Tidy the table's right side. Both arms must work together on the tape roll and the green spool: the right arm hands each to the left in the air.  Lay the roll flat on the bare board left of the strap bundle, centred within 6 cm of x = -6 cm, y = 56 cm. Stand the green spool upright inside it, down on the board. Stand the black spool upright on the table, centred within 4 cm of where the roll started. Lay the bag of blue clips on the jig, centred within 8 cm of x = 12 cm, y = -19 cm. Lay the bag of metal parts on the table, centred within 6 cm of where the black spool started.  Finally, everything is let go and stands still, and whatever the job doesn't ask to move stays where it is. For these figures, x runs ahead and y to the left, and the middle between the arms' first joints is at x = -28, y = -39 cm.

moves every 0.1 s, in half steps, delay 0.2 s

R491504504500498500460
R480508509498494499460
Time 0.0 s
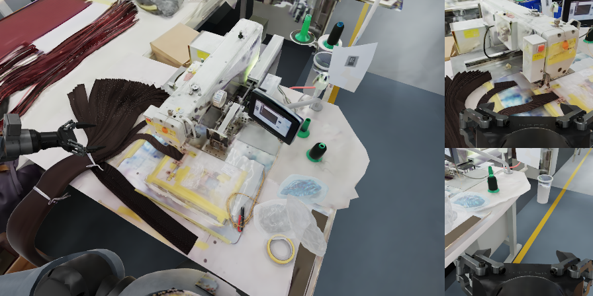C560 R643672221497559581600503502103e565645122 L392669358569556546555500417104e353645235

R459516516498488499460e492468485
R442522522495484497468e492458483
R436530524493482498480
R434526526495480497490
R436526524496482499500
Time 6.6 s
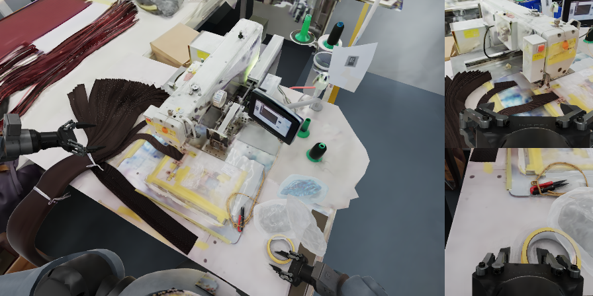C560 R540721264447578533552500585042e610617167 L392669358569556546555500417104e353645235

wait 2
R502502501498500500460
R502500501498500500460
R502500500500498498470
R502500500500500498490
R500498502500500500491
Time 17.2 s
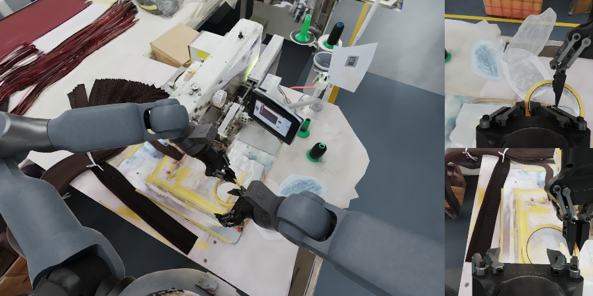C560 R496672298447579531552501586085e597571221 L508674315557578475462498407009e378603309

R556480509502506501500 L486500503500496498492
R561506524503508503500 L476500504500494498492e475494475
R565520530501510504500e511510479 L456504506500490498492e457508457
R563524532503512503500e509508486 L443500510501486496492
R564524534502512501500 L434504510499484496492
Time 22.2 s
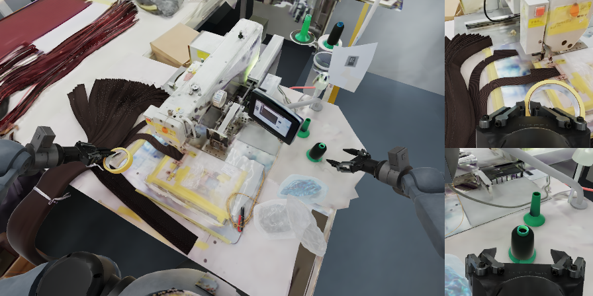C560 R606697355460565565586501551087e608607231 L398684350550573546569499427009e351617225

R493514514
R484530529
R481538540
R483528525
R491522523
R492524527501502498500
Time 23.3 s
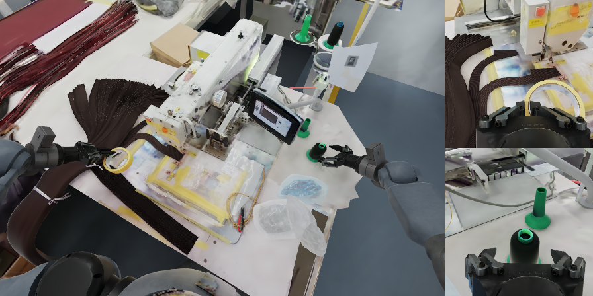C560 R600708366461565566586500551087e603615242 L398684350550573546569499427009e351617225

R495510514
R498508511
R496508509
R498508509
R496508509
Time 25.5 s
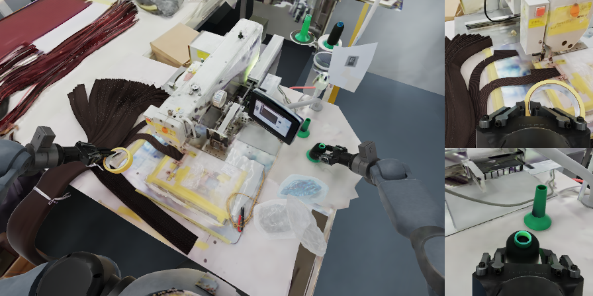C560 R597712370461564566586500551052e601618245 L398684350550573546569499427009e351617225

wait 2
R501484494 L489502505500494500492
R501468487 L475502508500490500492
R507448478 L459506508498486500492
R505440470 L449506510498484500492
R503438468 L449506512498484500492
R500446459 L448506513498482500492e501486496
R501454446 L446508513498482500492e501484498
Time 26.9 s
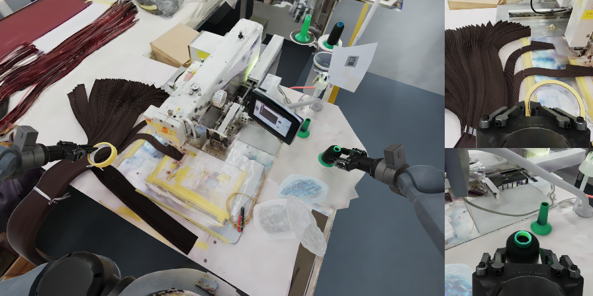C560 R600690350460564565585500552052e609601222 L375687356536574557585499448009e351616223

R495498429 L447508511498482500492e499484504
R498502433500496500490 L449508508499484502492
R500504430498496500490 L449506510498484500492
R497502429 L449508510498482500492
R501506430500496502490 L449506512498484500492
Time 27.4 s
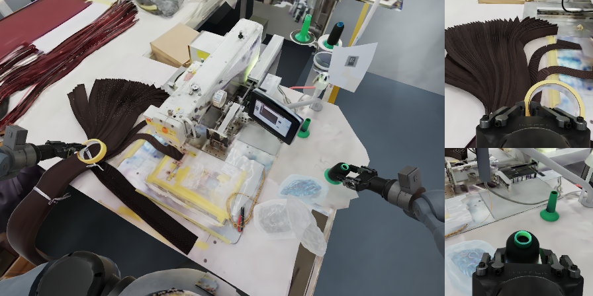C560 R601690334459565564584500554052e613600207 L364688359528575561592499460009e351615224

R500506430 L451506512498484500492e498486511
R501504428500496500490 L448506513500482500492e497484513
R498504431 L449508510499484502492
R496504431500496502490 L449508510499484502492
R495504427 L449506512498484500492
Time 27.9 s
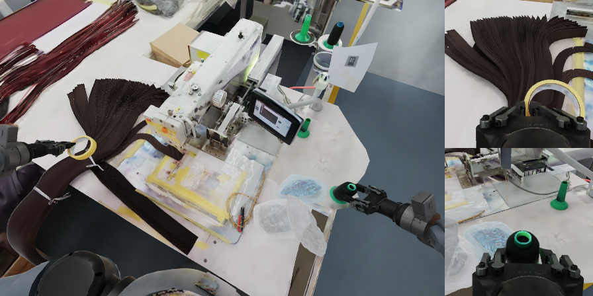C560 R602691316457565563583500556052e613602190 L351689362518575564597498475009e351614226

R496504433498496500490 L449506510498484500492
R488504433 L449506510498484500492e498490517
R484504432500496502490e483542420 L449508510498484500492e498486519
R480508433 L447508511498484500492
R475504438 L447506511500484500492
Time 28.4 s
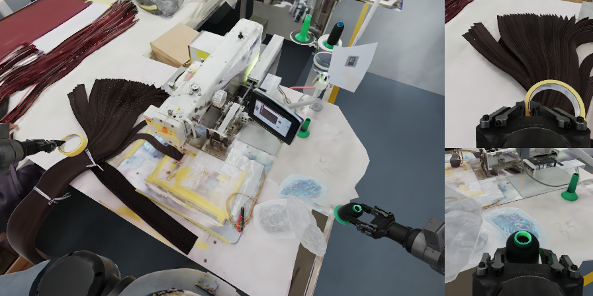C560 R601692296455565561580500560052e610609170 L337691366507576564600499490009e350615230

R466502438502496500490 L447506511498484500492
R465500441 L449506510498484500492
R462500443500496502490 L449504512500484500492e497492521
R456500445 L447508511498482500492e497490523
R457502449 L447508509497484503492
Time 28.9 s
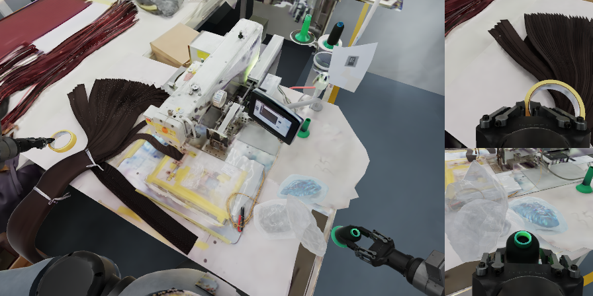C560 R595694281454565560579500561052e603621153 L326692369499576565600498503009e349615234

R452502448502496501490 L451506510499484502492
R451504444 L447506509500484500492
R454506445 L451506510500484500492
R452504448500498502490 L447508509498484500492
R448506447 L451512510498484500492e499494531
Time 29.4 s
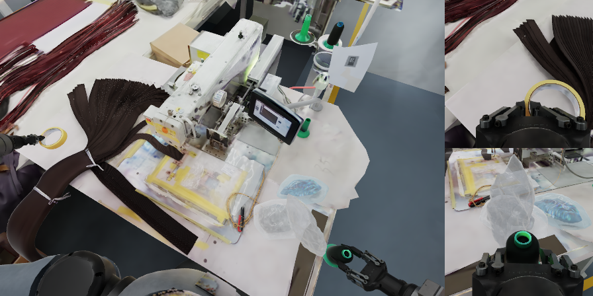C560 R584695266452565559578500563052e589635137 L312694372488577563598499520009e348615241

R450506448500496500490 L449510510498484500492e499494531
R439510468 L448520506499486502492
R429512486 L449526508498486500492
R428512493 L456526506498488500492
R433514512 L463530507500492500492
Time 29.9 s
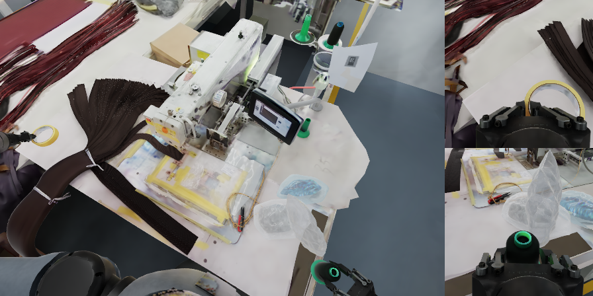C560 R573697256452565559577500564052e578640128 L301698375481577560595500531009e348616248

R436514532 L464540505500494500492
R437512536 L468540504498494500492
R437512538 L474542504
R440514539 L480544503
R444512534 L482542500
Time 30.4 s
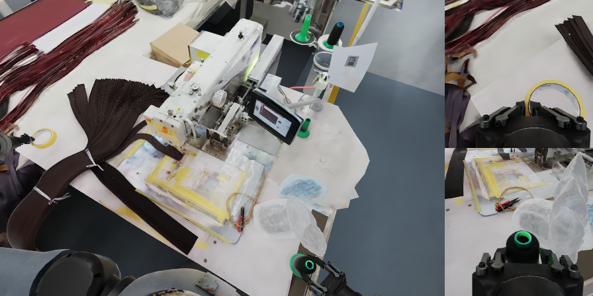C560 R557701264452565559577500563052e581639130 L293708378477578559593500537009e349618257

R462508522 L487526499
R476518510 L490522500
R485526506 L492522502
R488528503 L492522500
R491524504 L494518499
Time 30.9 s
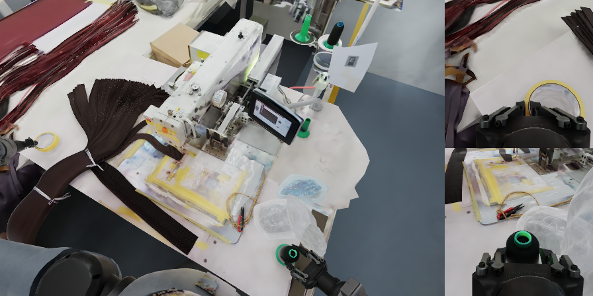C560 R548705269451565558577500564052e589636137 L290716378477578558593500537009e350620262

R492518502 L494514499
R494514501 L496510501
R494512501 L496508501
R494512501 L496508501
R494512501 L498508500
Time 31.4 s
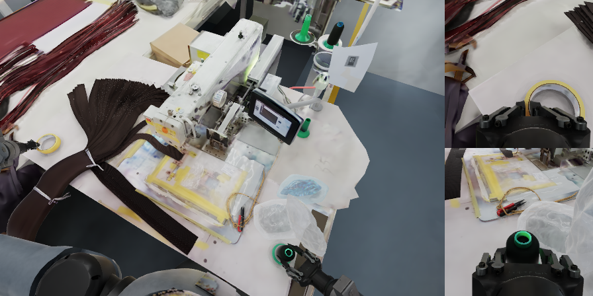C560 R547710270451565558577500564052e592634140 L289720378477578558593500537009e350620265

R494512501 L498508500
R494508501 L498506500
R496504499 L498504500
hold
L501502498
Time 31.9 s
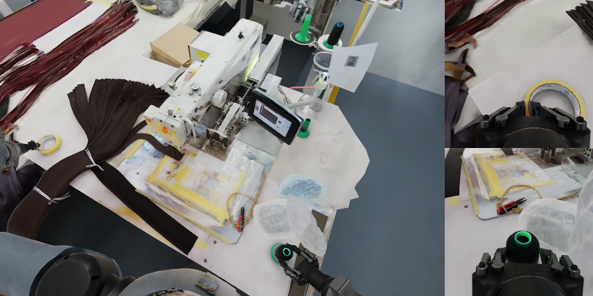C560 R546712271451565558577500564052e595633142 L288721379477578559593500537009e351621267

L501502498
L501502498
L501502498
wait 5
R502500500500498500523 L501502498500500500528
R502498500500498500523 L501500498500500500528
R502498500500500500520 L500498500500498500522
R504498499500500500506 L499494502502498500506
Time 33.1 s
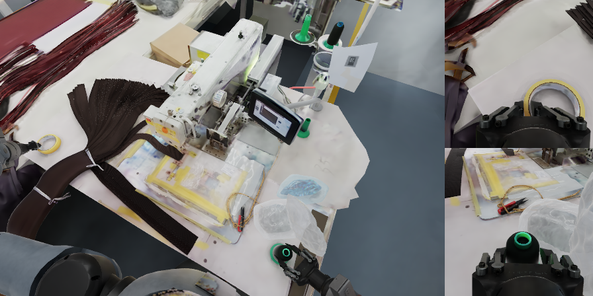C560 R546712270450565558576501565068e594633141 L288722378477578558593500537030e351621266

R508490490 L504484499
R515482484 L502472493
R524468473 L505454486
R532456463 L511440485
R540456461 L517434484502502500500
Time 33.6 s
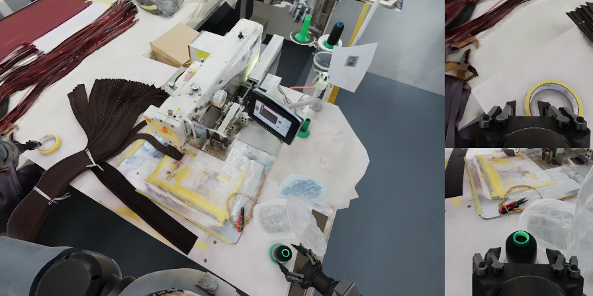C560 R549708267450565557576501565073e588635136 L288716376476578558593500538035e350620261

R543460459 L523434484
R549470457500500498500 L533440484502508500500
R556478458 L546446487504514499500
R559484457500498498500 L556458486504516499500
R561488456 L563468487504518499500
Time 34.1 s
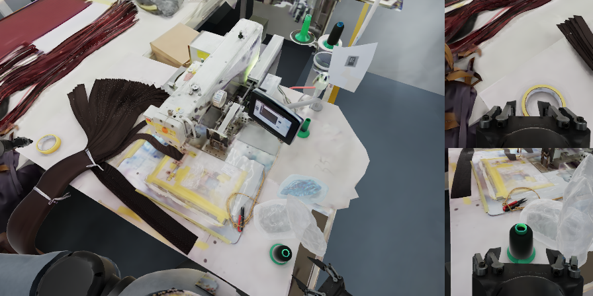C560 R559699256449565557575501566073e576638127 L294701371479577560594499533035e348616248

R567492471499494496500 L571478489504522499500
R572492483497490497500 L572480491506524499500
R569492514497486495500 L571482489506522499500
R565494538498486492500 L569482489504522499500
R551496549499484494500 L572484491504524499500e504504464
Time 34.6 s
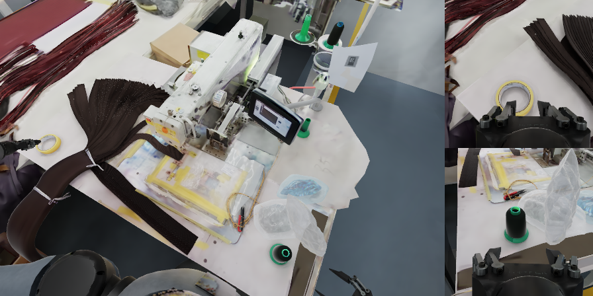C560 R573697250447566553571500571073e578636128 L309696367490575565598498517035e349613237

R542500556497484495500 L570482491506522499500e506510464
R541502560497484495500 L569482489508520498500
R539500560497482495500 L569482489506522499500
R541502560496484493500 L571482489506524499500
R540502562498484492500 L567480490506522501500
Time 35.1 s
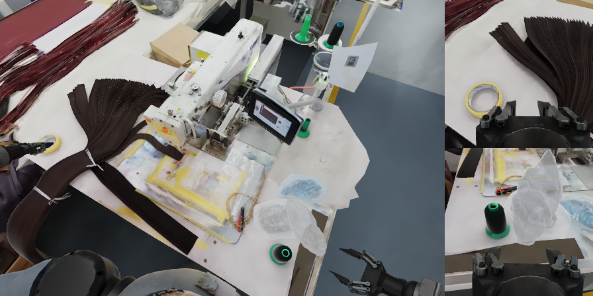C560 R583696264443570543559499581073e599625147 L326692364505573568600496497035e350612229

R534504562497484495500 L567484488504522499500e506514474
R532508562494484493500 L571482489504522499500e505520476
R526508566496482493500 L570478491508522498500
R520508567496482493500 L570480491508522498500
R516508566496484493500 L567482490506522499500
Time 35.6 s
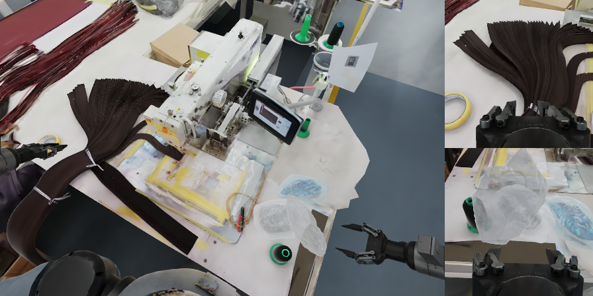C560 R591696282441574531543497590073e612609177 L346688360521570569597496474035e352613223

R511506569499482494500 L569482487504522499500
R502508569497482495500 L567482488504522499500e503520485
R499510570496482493500 L567482488506522499500e503526485
R492510570498482492500 L567478490508522498500
R488510569499484494500 L567480488506522499500
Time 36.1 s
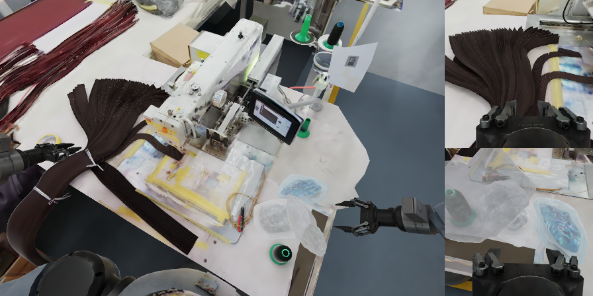C560 R592699300441579518528498596073e613603205 L363684356535567565590496456035e352614220

R484510568497484495500 L567480488506522499500
R484510568497484495500 L567482488506522501500e501520496
R483508564499484496500 L561484489504520501500e501524496
R488508554499488496500 L554482493506516499500
R492506543499490496500 L542486494504514499500
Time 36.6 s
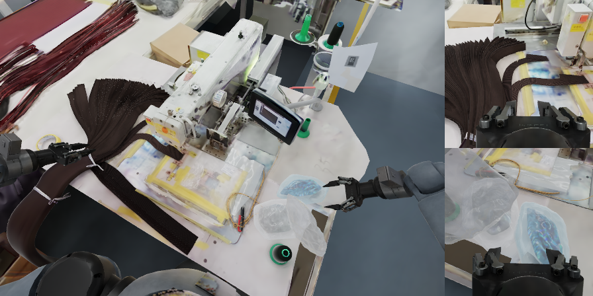C560 R587702316443582507512500599073e608605228 L380681353548564560579497439035e353616218

R496502526500494498500 L524492498502508500500
R495502522500496498500 L518492500502506500500
R495502520500496498500 L522492497504508499500e500514498
R489502523500494500500 L522492499504508499500e500516500
R494502518500494500500e480494529 L518492500
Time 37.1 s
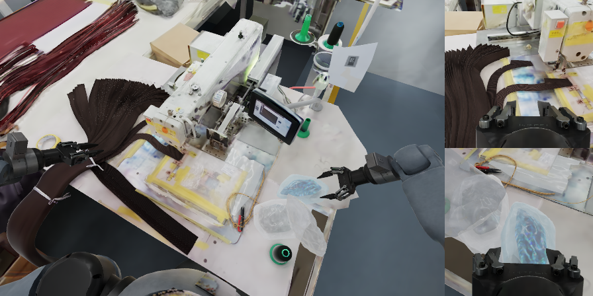C560 R585703323444583504507500600073e604607239 L386679351553563557574498433035e353618218

R496502515e483490525 L514494499502504501500
R501500512499498496500 L514494499
R501498512 L513492501502504500500
R497500511500496498500 L512494499
R497500511 L508494500502504500500
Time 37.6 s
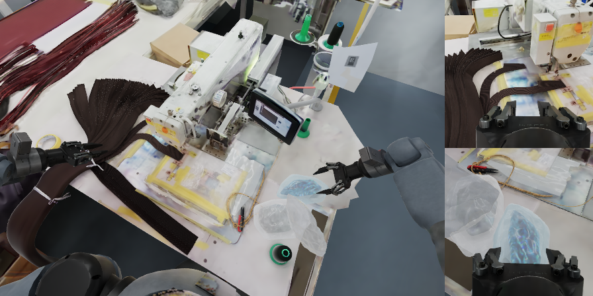C560 R584704327445583502504501600073e600607245 L391678350556562555571498430035e353619218

R496500507 L506494501
R499498504 L501496504
L499496504
L499496502
R496498501 L497498503
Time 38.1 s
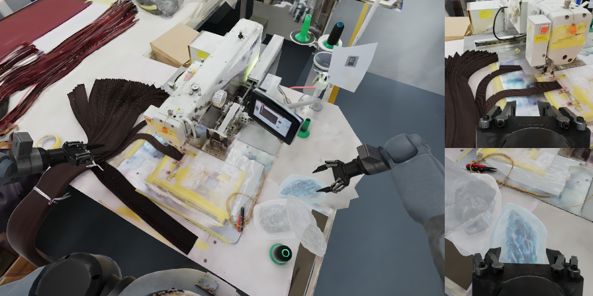C560 R584704328446584501503501600073e599608247 L393678350557562554569498428035e352619219

R496498501 L497498503
L497498503
hold
hold
hold
hold
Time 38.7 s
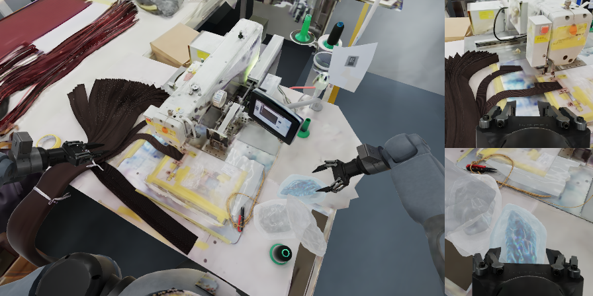C560 R583704328445584501502501600073e599608248 L392678350557562554570499428035e352619219

R496508499500498500526
R489516498500498500526
R481534498500500500519
R474548494500500500505
R483536490
R486530491
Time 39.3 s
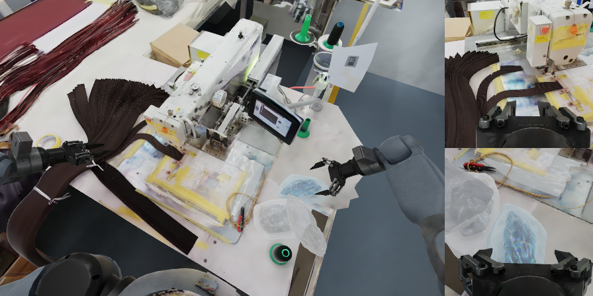C560 R581708329445584501502500600099e598609248 L392678350557562554570499428035e352619219

R487530497
R482534492
R490522494
R493516496
R495518497
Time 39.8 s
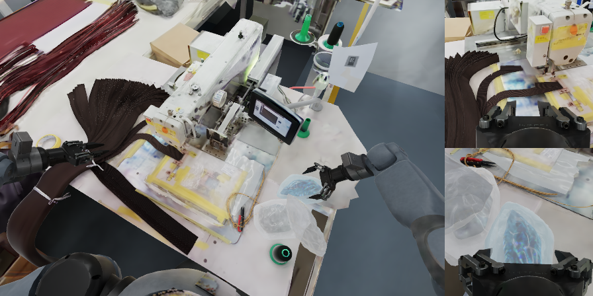C560 R576715328445583501501500600099e598612249 L392678350557562554570499428035e352619219

R493520496
R495516495e494498508
R495514495e494498508
R497512497
R496510499
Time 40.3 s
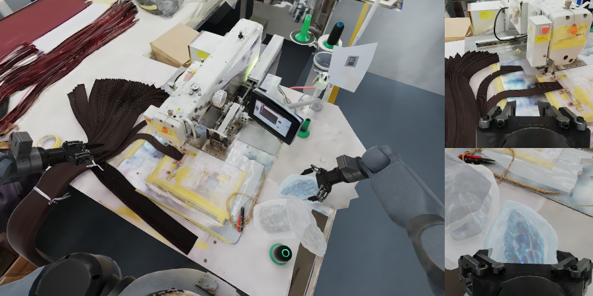C560 R574719328445583501502500600099e598613250 L392678350557562554570499428035e352619219

R495512497
R499510496
R501506496
R503504497
R501502498
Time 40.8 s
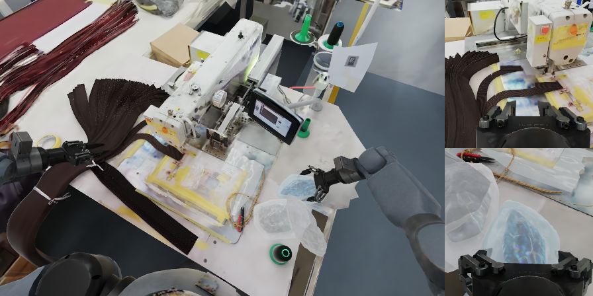C560 R573721328445583501501500600099e597613250 L392678350557562554570499428035e352619219

R501502498
R503502497
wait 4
R500500500500498500460
R500500500500498500460
R500500500500500500460
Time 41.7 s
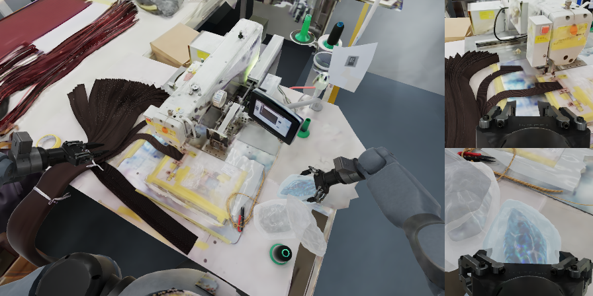C560 R573721327445584500501500600094e597613250 L392678350557562554570499428035e352619219

R498500500500500500460
R498502499500500500460
R500502498500500500460
R500502498500500500460
R500502498500500500460
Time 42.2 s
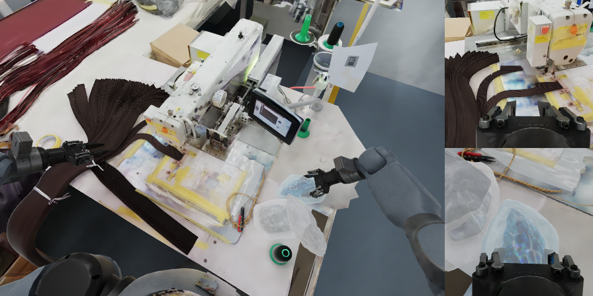C560 R573721327445584500501500600059e597613250 L392678350557562554570499428035e352619219

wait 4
R498490499
R493478498
R487454497
R483434498
R477426499
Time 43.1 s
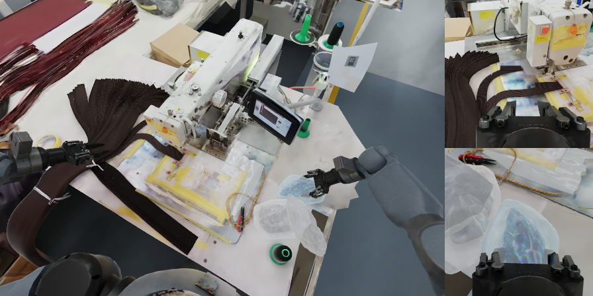C560 R572717326445584500501501600059e598610249 L392678350557562554570499428035e352619219

R473426498
R461432501
R453438503502502501490
R439450504502504501490
R435460503500504502490
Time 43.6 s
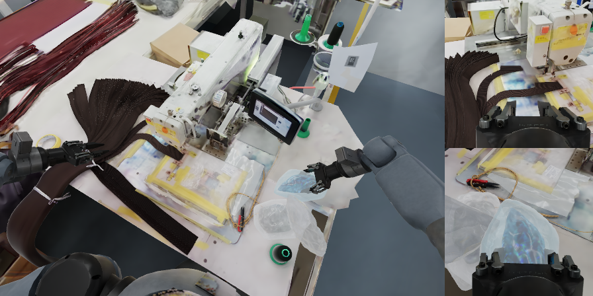C560 R566703326446584500502501600059e599600245 L392678350557562554570499428035e352619219

R427472505500504502490
R424482508502506500490
R421488507500506500490
R421490505500504502490
R423494506502506501490
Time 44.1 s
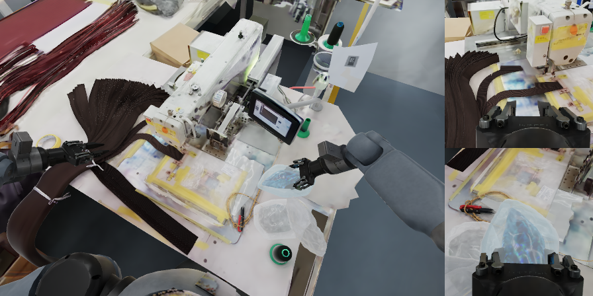C560 R548696327446584504509501600059e597592244 L392678350557562554570499428035e352619219

R423494506500506502490
R423494504500504502490
R424494508502506500490
R425494506500506500490
R423494506500506502490e491506514
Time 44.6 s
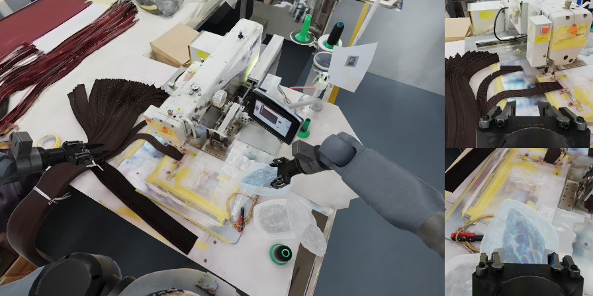C560 R531696329446584507515501599059e594590247 L392678350557562554570499428035e352619219

R426494508502506501490e491510514
R421496505500506502490
R421496505500506502490
R423496504500506502490
R425498504500506500490
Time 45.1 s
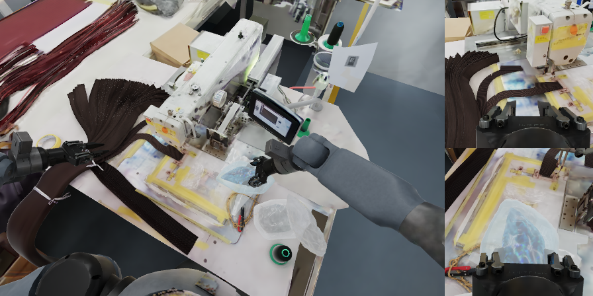C560 R511696331447584512522500597059e590591252 L392678350557562554570499428035e352619219

R423500506500504500490
R425506506500504502490e484528529
R428512507500506502490e486534528
R434528506
R440538506500504502490
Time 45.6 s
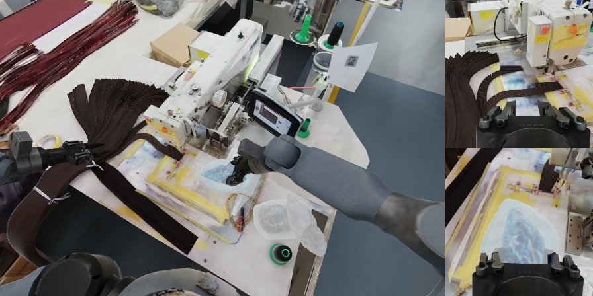C560 R495698333448584515528500596059e585594258 L392678350557562554570499428035e352619219

R463548509
R477544508
R488540509
R496522507
R496516507e503526503
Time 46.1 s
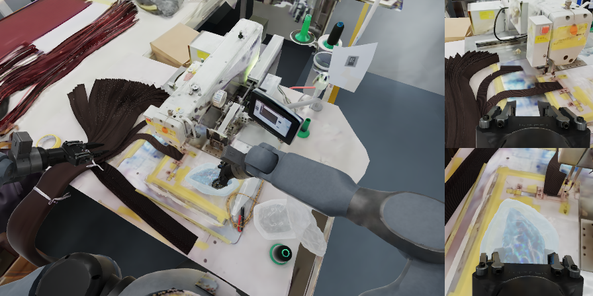C560 R484708334448584516530500595058e580602265 L392678350557562554570499428035e352619219

R496518509e503530503
R493518504
R496512507
R496510507
R495510505
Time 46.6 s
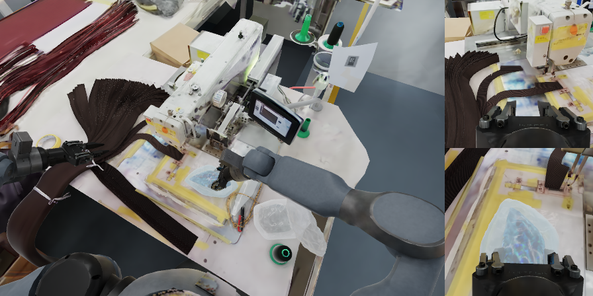C560 R484714334448584516530501595058e580608266 L392678350557562554570499428035e352619219

R497510505
R497508505e502520501
R497510505e504522499
R497502503
R499496504
